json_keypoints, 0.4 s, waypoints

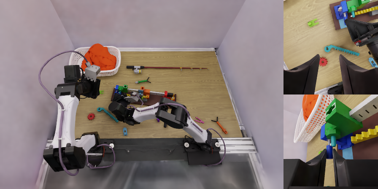R 302 191 79, 98 9 -18, -9 -61 -79, 12. L 249 291 213, 60 -26 -76, -40 -92 0, 41. Camera -183 49 938, 49 -1 -87, -1 -100 1
{"right": {"points": [185.0, 180.0, 101.2, 303.9, 200.9, 91.8, 301.0, 181.4, 66.5]}, "left": {"points": [177.1, 322.9, 303.8, 236.5, 263.4, 212.9, 260.8, 319.5, 212.6]}}

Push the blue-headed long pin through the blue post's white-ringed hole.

{"right": {"points": [197.0, 190.3, 98.7, 317.0, 192.9, 89.4, 314.6, 179.1, 75.1]}, "left": {"points": [177.1, 323.1, 303.9, 236.3, 263.0, 213.0, 260.9, 319.7, 212.7]}}
